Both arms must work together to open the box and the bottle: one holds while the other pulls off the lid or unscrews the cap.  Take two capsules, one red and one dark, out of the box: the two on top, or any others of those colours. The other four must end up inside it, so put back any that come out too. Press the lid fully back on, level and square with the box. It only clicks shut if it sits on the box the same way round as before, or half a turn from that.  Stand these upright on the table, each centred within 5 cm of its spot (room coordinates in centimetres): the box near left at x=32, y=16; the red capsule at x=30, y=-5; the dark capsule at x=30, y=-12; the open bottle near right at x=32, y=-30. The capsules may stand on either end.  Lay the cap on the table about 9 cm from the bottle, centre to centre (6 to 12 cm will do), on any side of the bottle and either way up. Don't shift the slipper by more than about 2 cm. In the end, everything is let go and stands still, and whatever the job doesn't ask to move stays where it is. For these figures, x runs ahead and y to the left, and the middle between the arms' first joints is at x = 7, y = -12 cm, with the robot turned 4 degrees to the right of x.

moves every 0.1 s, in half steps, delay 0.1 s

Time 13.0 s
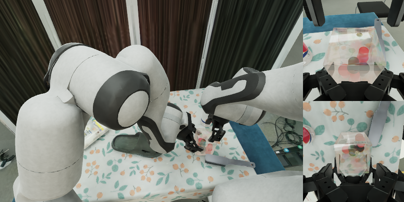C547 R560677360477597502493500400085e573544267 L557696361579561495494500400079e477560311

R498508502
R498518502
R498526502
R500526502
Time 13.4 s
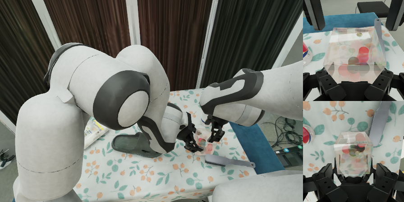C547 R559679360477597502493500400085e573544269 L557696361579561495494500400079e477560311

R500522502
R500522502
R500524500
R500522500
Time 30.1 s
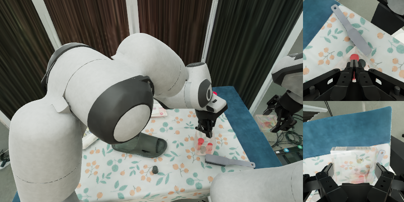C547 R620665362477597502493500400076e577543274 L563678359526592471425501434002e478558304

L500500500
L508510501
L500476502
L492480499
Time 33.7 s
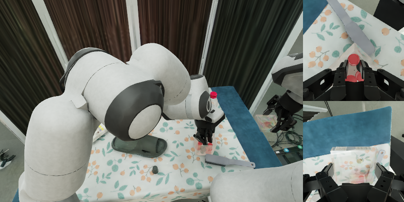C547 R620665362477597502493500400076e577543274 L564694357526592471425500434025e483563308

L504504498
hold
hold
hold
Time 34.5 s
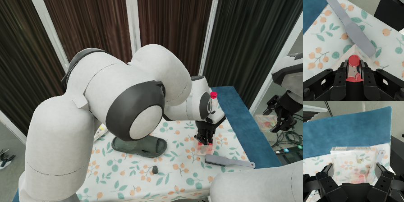C547 R620665362477597502493500400076e577543274 L564694357526592471425500434022e483563308

L500502500500500500478
hold
L498492502
L494484503
L491474505
L492466503
L492464501
L494462501
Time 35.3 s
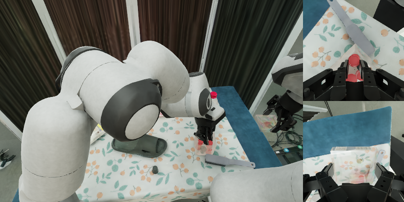C547 R620665362477597502493500400076e577543274 L564690358527592471425501434022e482561307

L492454503
L492448503
L484432502
L476420501
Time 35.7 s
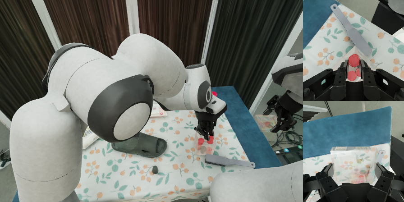C547 R620665362477597502493500400076e577543274 L563680359527592471425501434022e477557304

L437442489500504502490
L402472477500510502490
L381506466500510502490
L387510467500510500490
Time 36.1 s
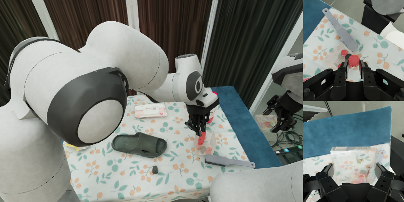C547 R620665362477597502493500400076e577543274 L549671356525592469422500437022e467551298

L389514463502512500490
L384522461502512500490
L380526460502510500490
L382524461500510500490
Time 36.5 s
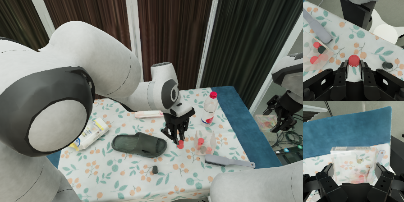C547 R620665362477597502493500400076e577543274 L528674349522592468418500443022e457546292

L383524463502512500490
L385524463502512500490
L385524463502512500490
L387524463500512500490
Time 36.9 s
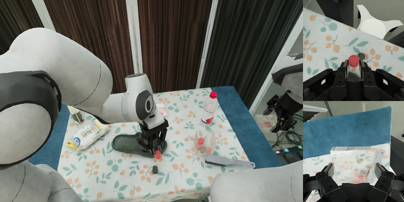C547 R620665362477597502493500400076e577543274 L501681340519592466413500451022e447544285

L409528472500508500490
L430534478502506500490
L465546490
L483554494
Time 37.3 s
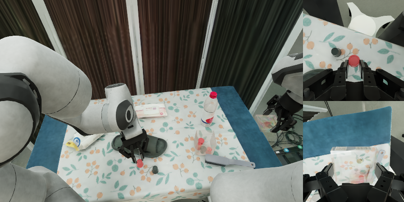C547 R620665362477597502493500400076e577543274 L484688335518592465410501456022e443543282

L498556500
L502552500
L504534502
L502522502
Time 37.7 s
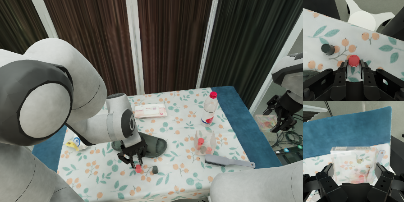C547 R620665362477597502493500400076e577543274 L482699334517592465410500456022e450545291

L502512500
L502514498
L502510498
L502504500
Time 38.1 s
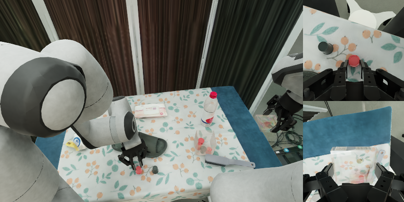C547 R620665362477597502493500400076e577543274 L482702334517592465410500456022e453546295

L502498500500500500518
L500500498498500500518
L500500498498500500518
L500498500500500500511
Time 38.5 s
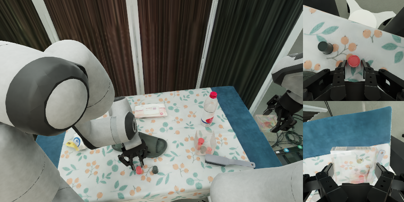C547 R620665362477597502493500400076e577543274 L483703334517592465410500457034e453546296

hold
hold
hold
hold
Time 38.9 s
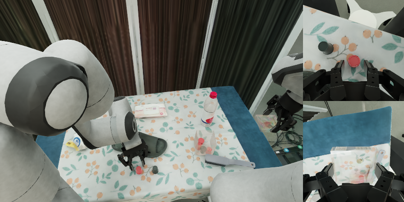C547 R620665362477597502493500400076e577544274 L483702334517592465410500456040e452546295

hold
R476502499 L495478508
R452506499 L492456517
R418510499 L475426527500498500500
R406512497 L462414532500494502500
R392516496 L436410535503488506500
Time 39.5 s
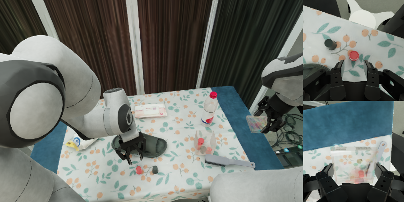C547 R608666362476597501494500400076e576544270 L480692339518592466411501455040e445544287

R386516497 L420410535507484509500
R383516499 L408410532507482509500
R383516499 L408410530507480507500
R386516497 L404418527507480509500
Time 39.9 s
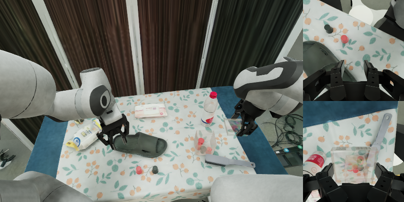C547 R584670361477597501494500400076e573544264 L463673347516595474417499444040e433544268

R386516497 L397428523507482509500
R407522500 L388442512507482509500
R428530500 L382448507507480509500
R466538500 L378460496507480509500
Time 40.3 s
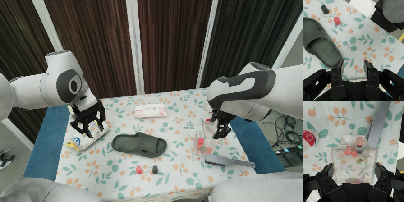C547 R562674361477597501494500400076e573544264 L440658351513597482427497432040e430546254

R486538502 L376470492507482507500
R500520502 L375478488507482507500
R500504502 L373478486507482507500
R500496502 L375476488507482507500
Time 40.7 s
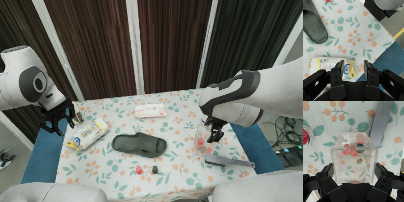C547 R559680361477597502493500400076e572543270 L413651350509599490439497421040e432548246

R500498500 L374478490507482507500
L378480492507484507500
L380482493507484507500
L400484493505486507500
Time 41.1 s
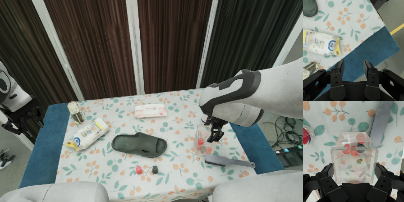C547 R559680361477597502493500400076e572543270 L386646347504600497451499413040e434548246

L416488493504488504500
L446492500502492502500
L458496501502496502500
L484498500
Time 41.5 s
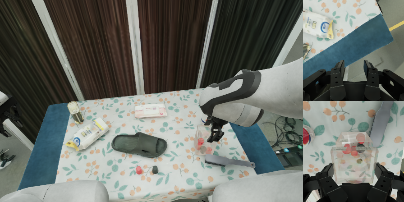C547 R559680361477597502493500400076e572543270 L370643346501600500458500409040e433547249

L496502500
hold
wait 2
R500510500
R500520500500504500490
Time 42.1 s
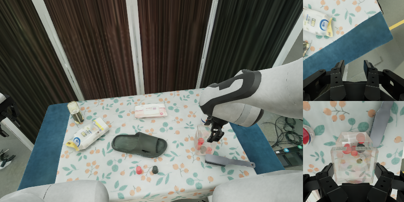C547 R559680361477597502493500400076e572543270 L369643346500600500459500409040e433547250

R500526500
R500522502
R500510502
R502510502
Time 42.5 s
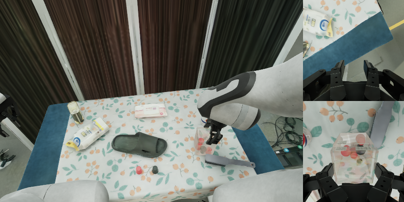C547 R559684360477597502492500400076e572543274 L369644346500600500459500409040e433547250

R502512502
R500514502
R500512500
R502512500
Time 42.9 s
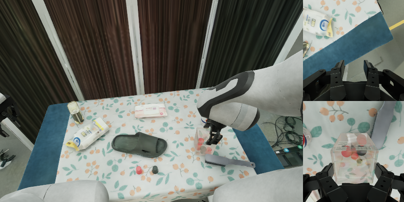C547 R559685361476597502492500400076e572543276 L369644346501600500459500409040e433547250

R502514500
R502514500
R502514500
R500508500
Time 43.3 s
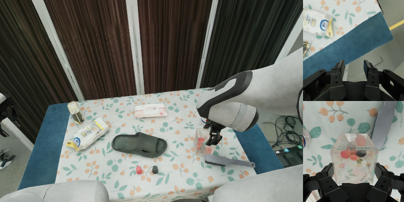C547 R559686361476597502492500400077e572543277 L369644346501600500459500409040e433547250

R500512500
R500510500
R500510498
R500510498
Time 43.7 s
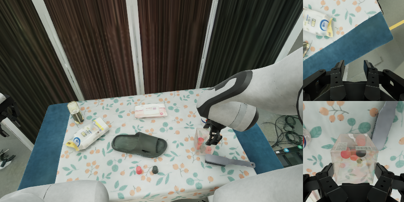C547 R559686361476597502492500400077e572543277 L369644346501600500459500409040e433547250

R500510498
R500510498
R500510498
R500510498
R500510498
R500496498
R500484498
R502466498
R502452500
R502432500
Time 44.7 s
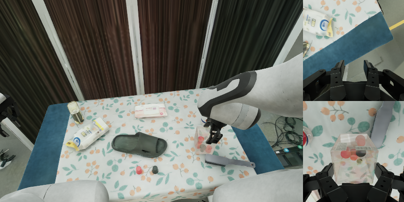C547 R559681361476597502492501400076e572543271 L369644346501600500459500409040e433547250

R502418498
R492410497
R483412494
R441446487498498496490
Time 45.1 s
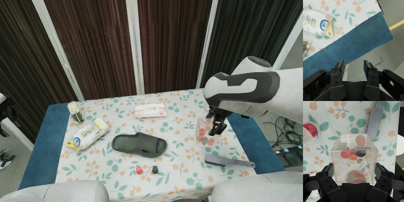C547 R558666361476597503492501400076e573546256 L369644346501600500459500409040e433547250

R411474482498496498490
R388498479500496498490
R391500482500496500490
R393500482
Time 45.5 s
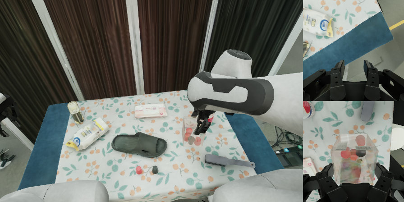C547 R541659357477597501495500400076e574548249 L369644346501600500459500409040e433547250

R391500482500498500490
R391502484502496498490
R391502482
R391500484500498500490
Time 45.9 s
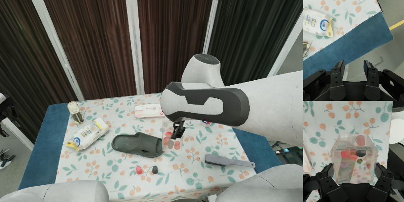C547 R516659352477597501498500400076e573547253 L369644346501600500459500409040e433547250

R389500484
R389500484500496500490
R389502482
R389502484500498500490
